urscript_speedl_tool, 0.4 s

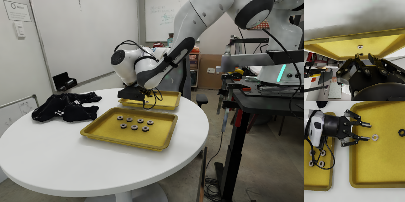R -45 290 864, 26 69 68, -93 -3 38, 39. Camera 342, 0 36 93, 100 1 0

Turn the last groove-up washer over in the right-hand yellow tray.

speedl(in_tool([0.000, -0.002, 0.001, 0.00, 0.00, 0.00]), a=5)
rq_move(140)
